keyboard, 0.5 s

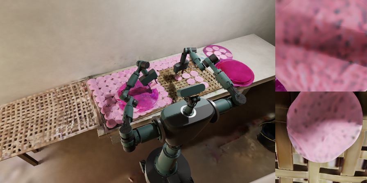R 415 1109 1182, -1 100 0, 86 1 52, 79. L 142 1063 991, 46 89 1, 81 -42 40, 65. Camera 1182, 0 76 65, 100 0 0

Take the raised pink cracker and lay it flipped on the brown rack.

L> d101 r145 w56 k23 q26 l52 x2
